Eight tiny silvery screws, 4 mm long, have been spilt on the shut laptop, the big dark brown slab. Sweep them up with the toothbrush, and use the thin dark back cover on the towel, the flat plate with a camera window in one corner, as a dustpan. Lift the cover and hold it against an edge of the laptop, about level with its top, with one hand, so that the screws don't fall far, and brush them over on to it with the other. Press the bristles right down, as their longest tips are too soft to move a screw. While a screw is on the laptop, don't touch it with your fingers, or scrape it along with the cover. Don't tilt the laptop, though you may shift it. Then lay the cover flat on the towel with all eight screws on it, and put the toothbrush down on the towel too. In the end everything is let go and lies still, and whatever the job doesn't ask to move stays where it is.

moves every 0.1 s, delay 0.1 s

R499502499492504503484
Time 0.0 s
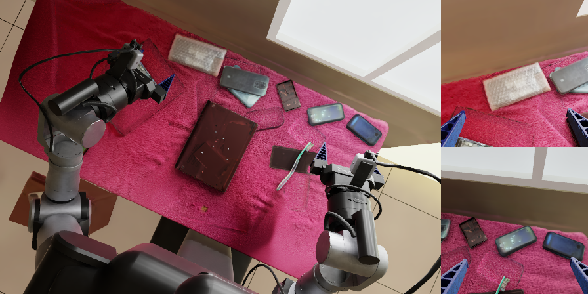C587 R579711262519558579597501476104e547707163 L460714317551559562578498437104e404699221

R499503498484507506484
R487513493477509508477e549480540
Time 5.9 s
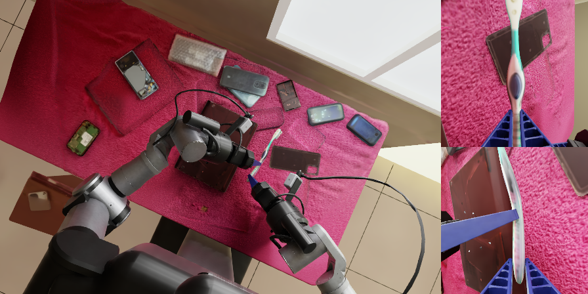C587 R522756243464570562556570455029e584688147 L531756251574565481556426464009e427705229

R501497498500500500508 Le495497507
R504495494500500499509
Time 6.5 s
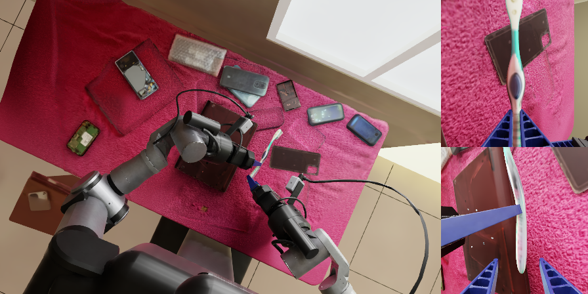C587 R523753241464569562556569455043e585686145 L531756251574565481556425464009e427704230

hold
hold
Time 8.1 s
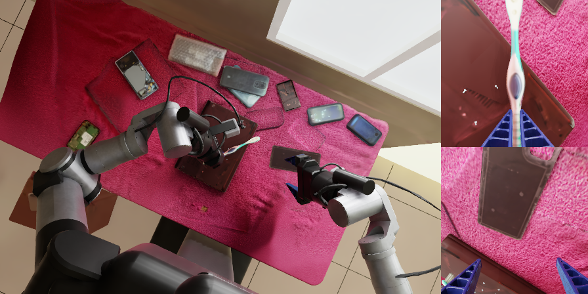C587 R555756248467592520500521402082e591679172 L497755259540591487526475407009e411691245

R530506517481517506509 L455497509522526511492
R520503512488511504500 L461497506519523509492
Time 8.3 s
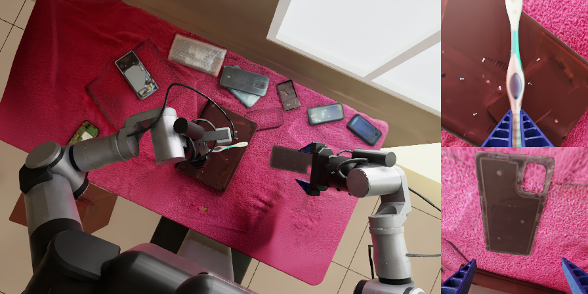C587 R562757252465593510486505401089e588679181 L487754262531595496508493401009e406686247

R508502506494505502500 L472498503513516507492
R503501502 L483499500507510504492
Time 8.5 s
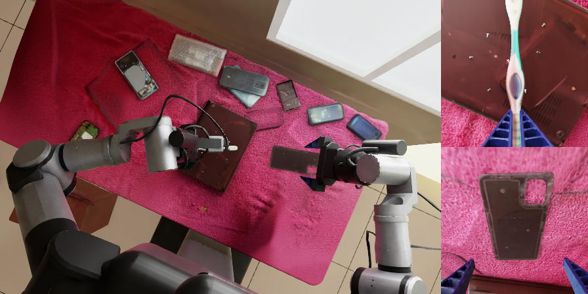C587 R565757253464593507481500402090e587678185 L481754263525597503496504400009e403683248

L493500501503504502492
L498500500e500503497
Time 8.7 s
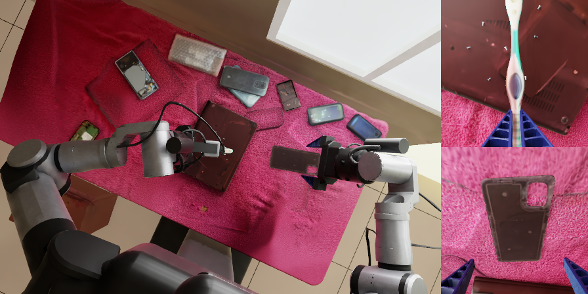C587 R565757253464593507481500402090e587678186 L479754263524597504492506401009e402683247

hold
hold
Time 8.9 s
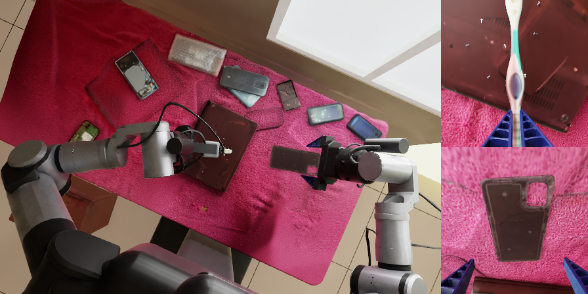C587 R565757253464593507481500402090e587678186 L479754263523597504492506400009e402683247

hold
hold
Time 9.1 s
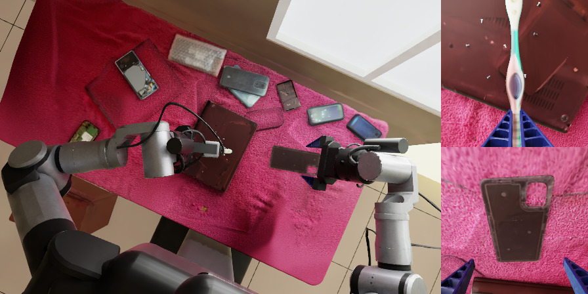C587 R564757253464593507482500402090e587678186 L479754263523597504492506401009e402683247

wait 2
R500504500
R501507500
R502516500
